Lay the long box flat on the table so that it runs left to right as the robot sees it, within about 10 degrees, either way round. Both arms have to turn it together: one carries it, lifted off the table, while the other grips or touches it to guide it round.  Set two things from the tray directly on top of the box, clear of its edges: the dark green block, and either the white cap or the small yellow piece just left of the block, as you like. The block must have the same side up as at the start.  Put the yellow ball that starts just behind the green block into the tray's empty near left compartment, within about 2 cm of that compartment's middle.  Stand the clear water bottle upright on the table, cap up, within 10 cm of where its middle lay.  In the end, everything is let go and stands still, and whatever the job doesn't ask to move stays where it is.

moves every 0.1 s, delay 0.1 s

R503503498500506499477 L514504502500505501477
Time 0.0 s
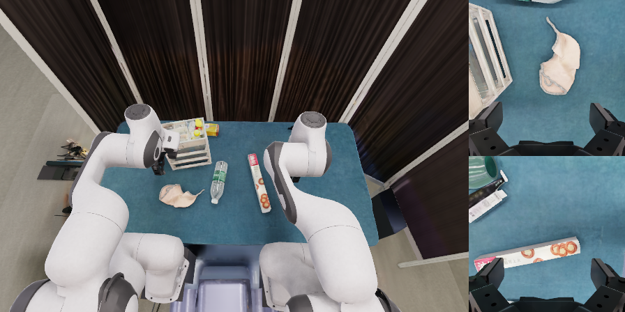C560 R555721360502600502499502400085e551637240 L431719366498600503495503400085e427638245

R505506496500511498477 L528508503500511501477
R509511492499517497480 L552517507500516502480
R512517488499520495489 L570525511500520502489
R512522485499521495500 L583532515499521501500
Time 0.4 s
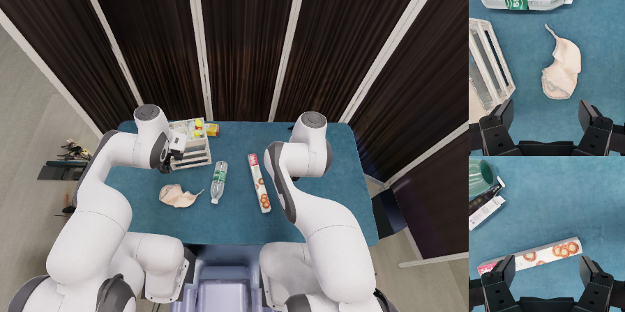C560 R556721360502600502491502400064e550637240 L436720366497600504488503401064e426637246

R512525483499521494500 L588536517499520501500
R511527483499522494500 L588538521498519501500
R509528483499522494500 L588537524498519501500
R507529483499522494500 L588538527498519500500
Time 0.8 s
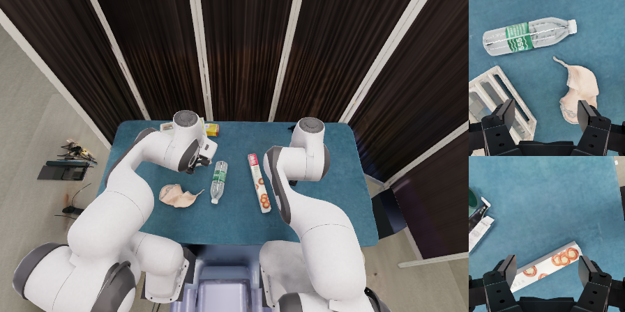C560 R559727356506600497469499405061e546637240 L463729370495600506463504407062e427633259

R504530484499523494500 L589539530498519500500
R500533484499524494500 L588541533498520501500
R497535485499525494500 L586542536498521502500
R491539485498527494500 L583545542499523503500
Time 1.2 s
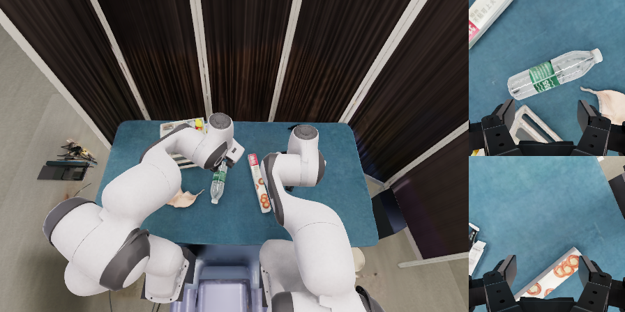C560 R560735352510599493449500414061e543637241 L488738376495600507444503417062e433629278

R486542486497528495500 L582548545499525503500
R477547487496531496500 L578552551500528502500
R471552489495534496500 L574555556500530502500
R461559491494537496500 L562558560500534502500
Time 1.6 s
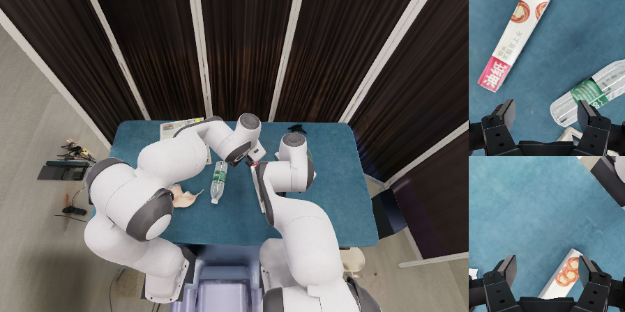C560 R556745347513598487427501431061e540636245 L510750387494599510425502434062e442633302

R454565493493539497500 L550559563500536502500
R456564495493535498500 L533555557501533502500
R460562497493532499500 L519549549501530501500
R472551499494525500500 L510538535501523501500
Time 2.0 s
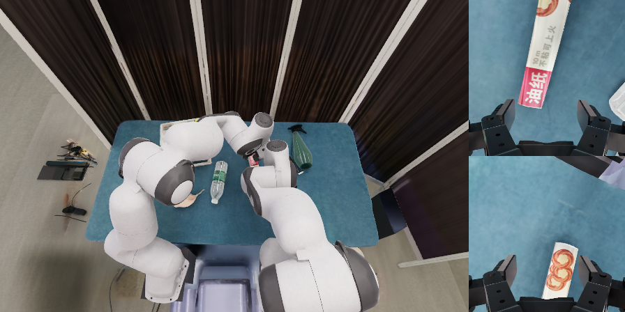C560 R544761345511597479408502460061e539632259 L522765402495599512408500462062e450643323

R480541502495519501500 L505528523501517500500
R487526504496512502500 L504516514502511500500
R491515504497508502500 L504508509502507499500
R494508504498505501500 L503504507501505499500
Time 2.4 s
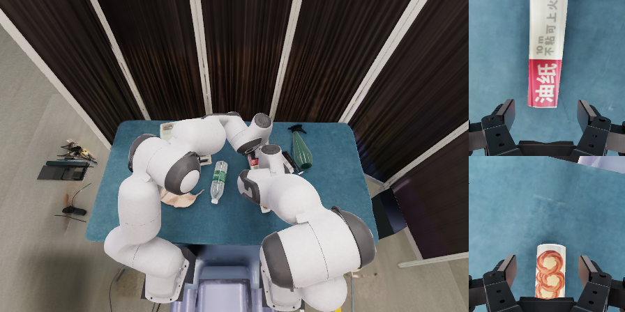C560 R539771344508596473403501476061e541630274 L523773408496599513403499476062e452649330

R495505503499503501500 L503503506501503500500
R496504502 L502503505
R497504501 L502504504
R497503501 L501504503
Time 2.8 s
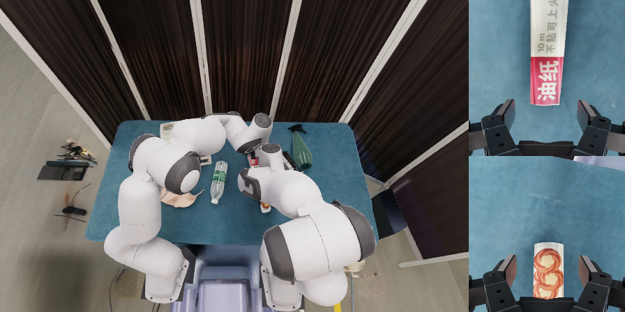C560 R538772345506596472402500478061e542629277 L524772409496599513403499478062e452650331

R498503501 L501504503
R498502501 L501503502
L501501502
hold
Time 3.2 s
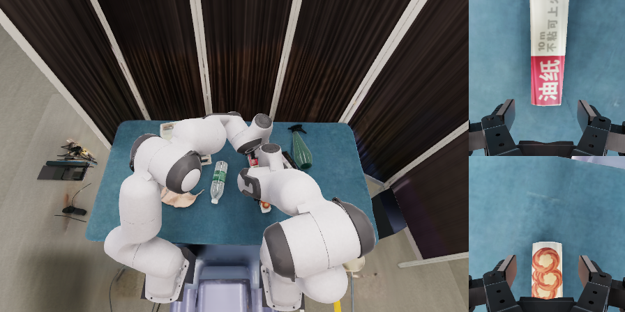C560 R538773345506596471402500479061e542629278 L524774409496599514402499479062e453651332

hold
hold
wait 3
R501516499 L499516498
R501533499 L498533498
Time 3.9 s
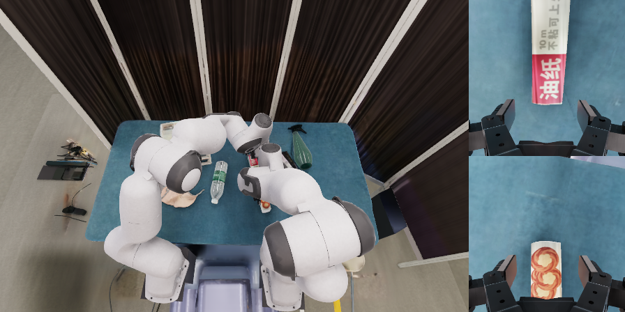C560 R537773345505596471402499480061e542629279 L524774410496599514402499479062e453651332

R501546498 L498546498
R502554495 L498553498
R501548495 L500547497
R500541495 L502537498
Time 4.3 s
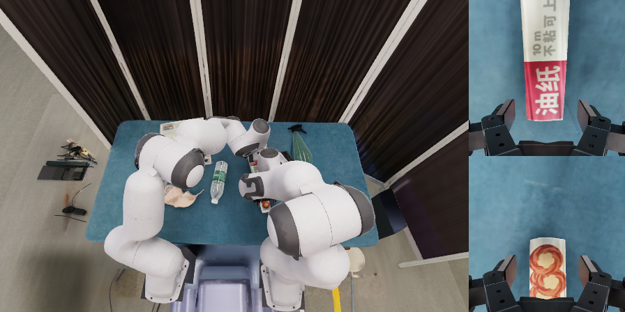C560 R538782346506596473402501480061e545630288 L523783410497599514402500481062e454655336

R500526497 L503520499501497500500
R501515500 L504508502502497500500
R502506502 L503501503502497500500
R504502503 L502498503502497500500
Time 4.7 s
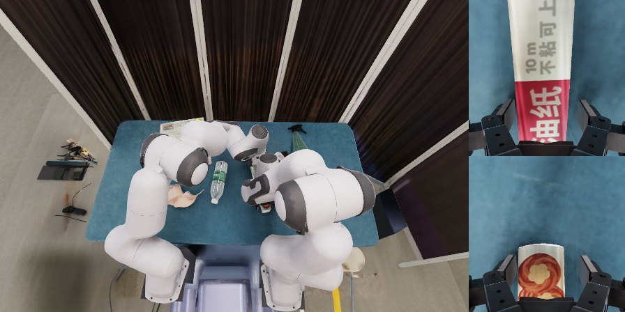C560 R537791344504596471402499480061e551633301 L523792409498599513402500482062e456659339

R505501502 L502499502501497500500
R505501501 L501499501501497501500
R504502500500499498460 L501500500501497501460
R503501500500499499460 L501500499501498501460
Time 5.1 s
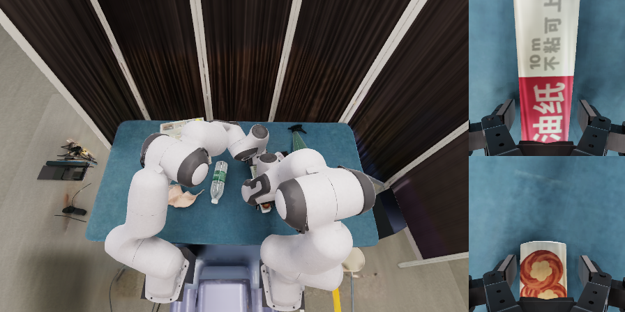C560 R537791345505596472402499480060e551633302 L524792409498599513402500480060e456659339

R500501499500499500460 L500500499500499500460
R499501500500499500460 L499500500500500500460
R498500500500499500460 L498500501500500500460
R498500500500499500462 L498500500500500500461
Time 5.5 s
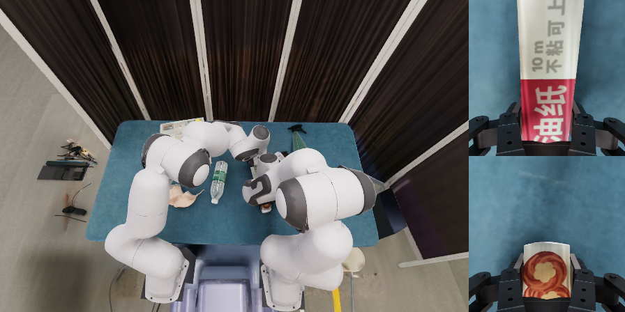C560 R538792345506596472402500480038e551633302 L524792409497599514402500479039e457659339

R498500500500499500462 L498500500500500500461
R498500500500499500462 L498500501500500500461
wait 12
R499487500 L498487500
R499474500 L498474500
R506468501500494500490 L493467498500494500490
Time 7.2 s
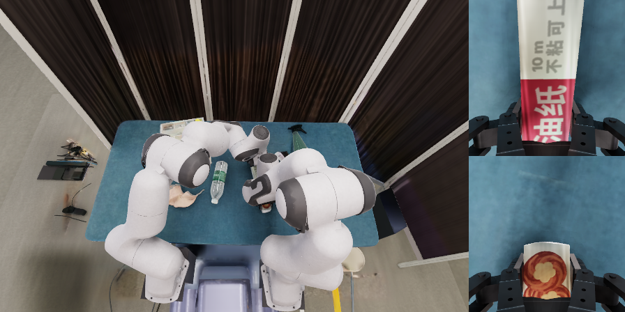C560 R538791345506596472402500480038e551633301 L524792409497599514402500479039e457659338

R513464501500488500490 L488463495499489500490
R523470501500480499490 L481471488498481499490
R530478500499474499490 L475480481498475499490
R534486501499470499490 L472488475498471499490
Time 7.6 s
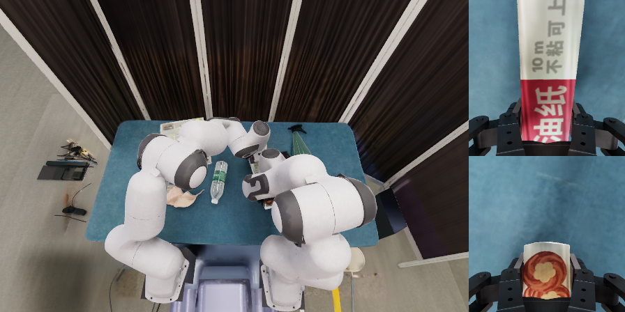C560 R541785348508596474404500471038e548631294 L522784411495599516405500470039e455655335

R536491502499468500490 L472494471497469499490
R536493505499468500490 L474496468497469499490
R535494508499468500490 L475495467498469499490
R533494513500468500490 L476494466498468500490
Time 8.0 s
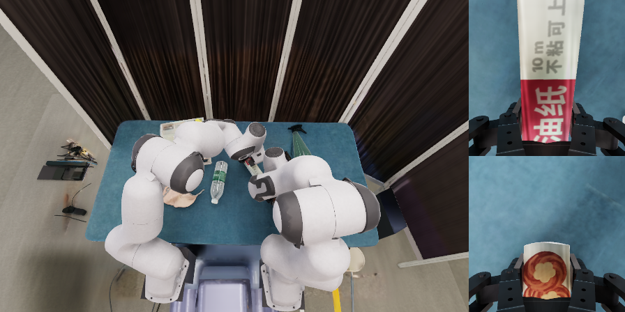C560 R551783350516596476416500445038e549631293 L515784405492599513417500445039e454651331

R531494516500467500490 L476494465499468500490
R528495519500467500490 L478494463499468500490
R525497520499467500490 L478495462498468500490
R522497522499467501490 L481496460498468500490
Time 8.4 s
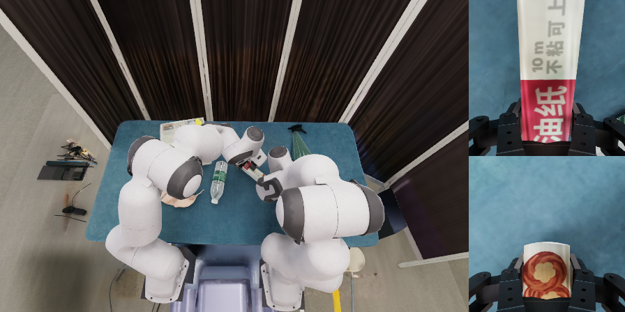C560 R560782354522596481433501426038e551631293 L510783399489599511434501425039e454647327

R520498524499467501490 L483496459498468500490
R518498526499467501490 L486495458498468500490
R516498527499467501490 L488495456498468500490
R513499528499467501490 L491496456498468500490
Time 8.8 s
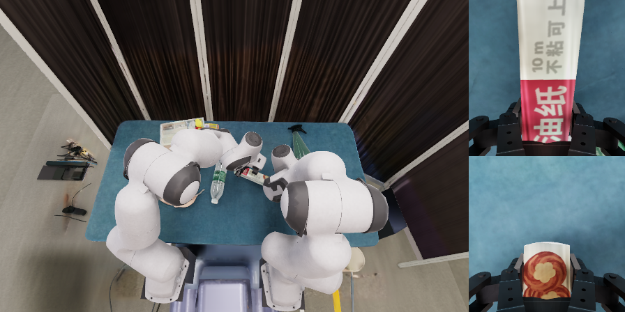C560 R567782361527596489458501409038e554631296 L507783389487599507458501409039e453644322

R510499528499468501490 L493496455498468500490
R507505526499471501490 L495501459498471500490
R504510523499474501490 L497506462498475500490
R501519516499481501490 L497514472498482500490
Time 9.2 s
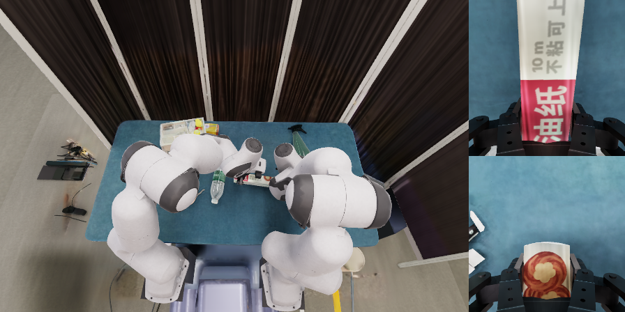C560 R571782370529596498488501401038e558633300 L506784378485599503489501401039e453642318

R499526510499487501490 L498522480498488500490
R499526505499493501490 L498523488499493499490
R499524503499496501490 L499522493499497498490
R499516503 L499515497
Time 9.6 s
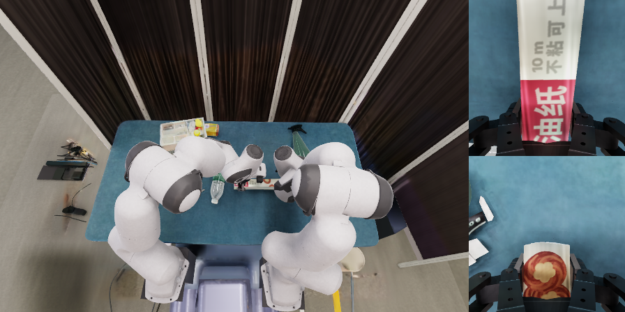C560 R572789373529596501501501400038e562635307 L506789372484599500502500400039e455643318

R499508503 L499507499
R500502504 L499502501
R500500504
R500500503
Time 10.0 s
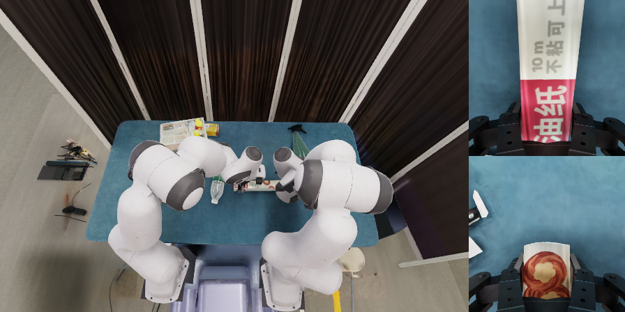C560 R572792373529596500502500400038e564637310 L505792372484599499502500400039e457644320

R500500502
R500500502500499500527 L499500499500500499526
R500500501500500500527 L499500499500500499526
R500500500500500500527 L499500498500500499526
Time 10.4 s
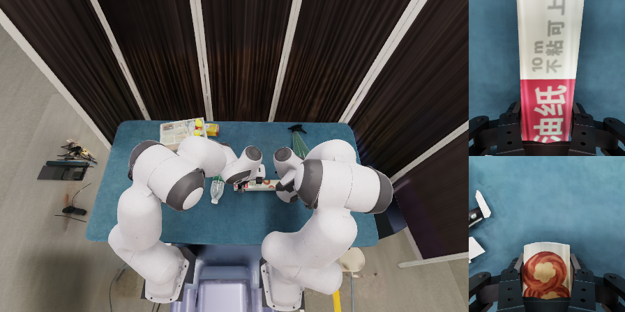C560 R572792373529596501502500400042e564637311 L506792373485599500503500400042e457644320

R500500500500500500520 L498500497499500500520
R500499501500500500511 L497500496499500500512
L498500496
L499499497
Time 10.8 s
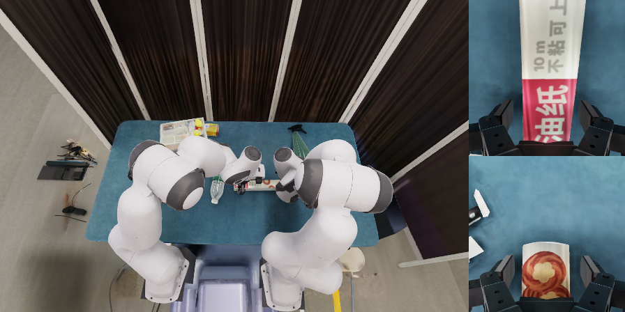C560 R572792373528596501502500400065e564638311 L505792373486599500503501400065e456644320

L499499498
L500498499
L500498499
L500498499
L500498499
hold
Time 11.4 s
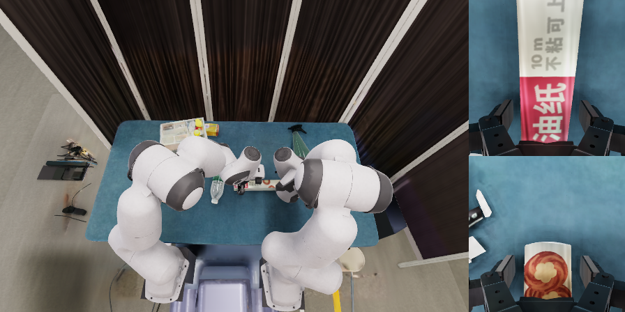C560 R572792374528596501502500400064e564638311 L505792372486599500503500400065e456644320

hold
hold
hold
hold
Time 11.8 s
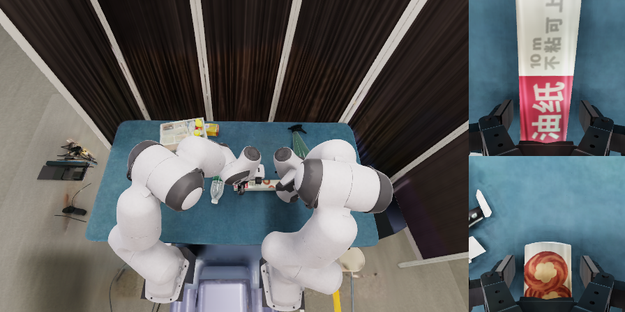C560 R572792374528596501502500400064e564638311 L505792372486599500503500400065e456644319

hold
R500489499 L500491500
R500480499 L500481500
R500464499 L500464500500501501500
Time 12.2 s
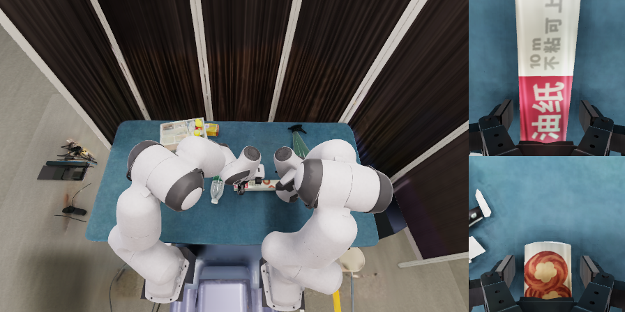C560 R571791374527596500502500400064e564637310 L505791372487599500503500400065e455643319

R501451497 L498451499
R505452492500499497500 L491433503500511501470
R508457488500499496500 L484420508500520500470
R512467484500499496500 L471414517499528499473
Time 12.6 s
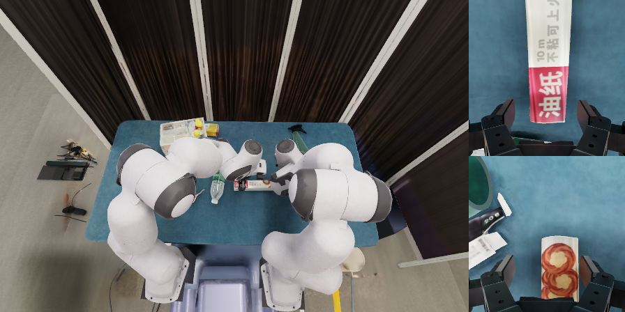C560 R570783377525597501501500400064e559634303 L507781373487599500500500400062e452639314

R513475483499499497500 L461413523499532499482
R514479483499499497500 L452419530499535498491
R514481484 L447426534499536498500
R515482485 L443435539498537498500
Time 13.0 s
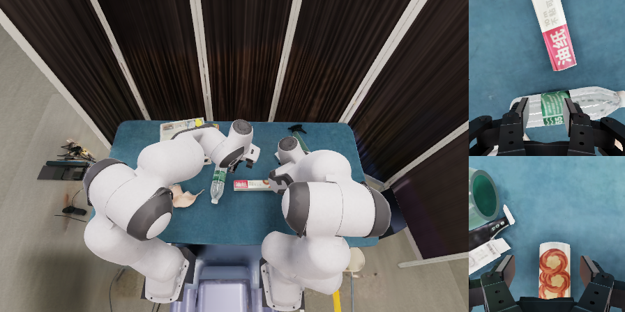C560 R572774376527596502503501400064e554631294 L497753382492600504465501406035e440631298

R516483485 L441442543497537499500
R517484485 L441449549496537499500
R518485486 L442454554496538499500
R517485486 L442461558495538499500
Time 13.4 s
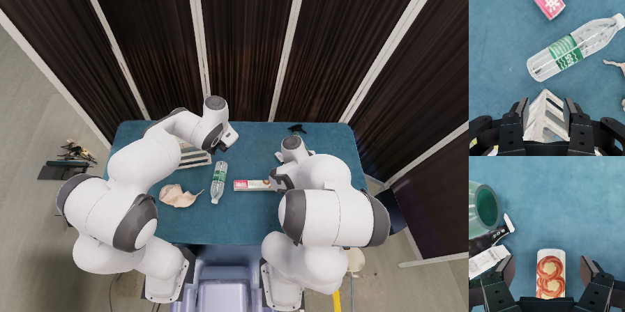C560 R575770375527596502503501400064e552630289 L478736395496600506433502426035e433629291

R516486486 L442467560494538499500
R514488486 L449477557494536500500
R513489486 L456486555494534501500
R510492487 L472495543494527501500
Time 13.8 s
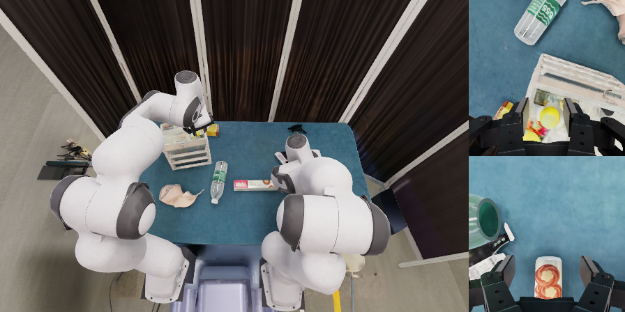C560 R579766374528596502503501400064e550629286 L459725410501600505410503457035e431630295

R508494488 L485500531494521502500
R506496489 L495502520495513502500
R504498489 L501502512496507502500
R504498489 L501501508497503501500
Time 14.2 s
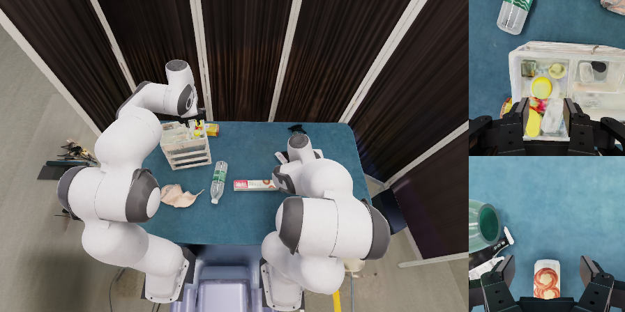C560 R580765373528596503504502400064e550629284 L453724418501600503403501476035e431631301

R504498489 L501500506497501501500
R504498491 L501500505497500501500
R503498494 L500500505497499501500
R502499497 L500500506
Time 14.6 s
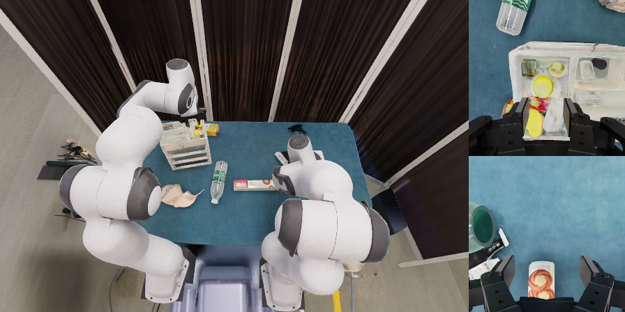C560 R581765371529596501503500400064e549629283 L454724418501600501402501478035e432632303

L500501505
L500501503
hold
hold
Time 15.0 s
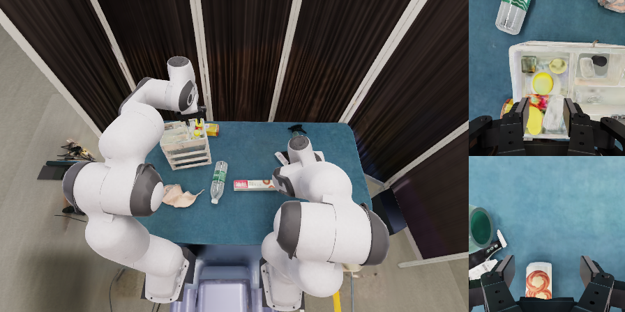C560 R581764370529596501503500400064e549629282 L453724420500600500402500478035e432632305

L501499498
L500499498
L500499498
L500499498
L500499498
L500499498
L500499498
L500499498
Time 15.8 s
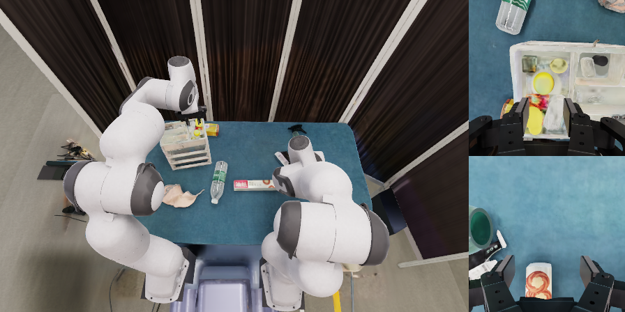C560 R581764370529596501503500400064e549629282 L454725420500600499402500478035e432632306

L500499498
hold
hold
L500501498
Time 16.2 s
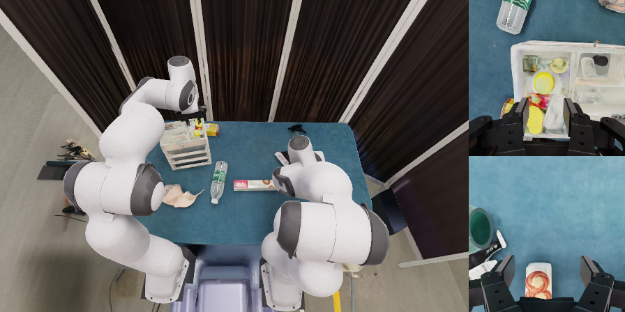C560 R581764370529596501503500400064e549629282 L454724420500600500403500477035e432632305

R499500502 L500501498
R500500502 L500502498
R500499502 L499501498
R500499502
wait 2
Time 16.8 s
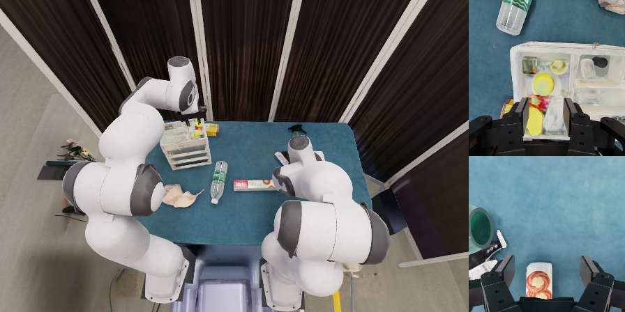C560 R581764371529596501503500400064e549629282 L454724419500600499403500477035e432632305

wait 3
L501511501500500502500
L502522501500500504500
L502532502499500505500
L503539505500501506500
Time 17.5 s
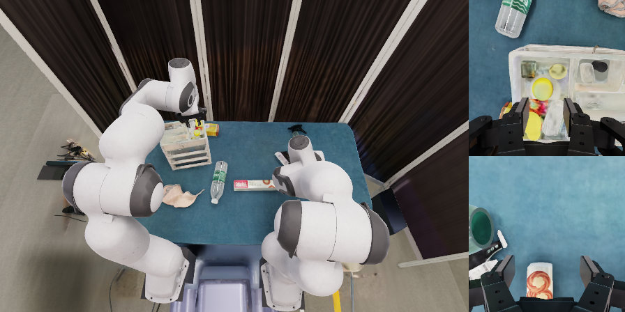C560 R581764371529596501503500400064e549629282 L454726418500600498403499477035e432632305

L502537508501501505500
L501533510502501504500
L500526510502501503500
L499522509503501503500
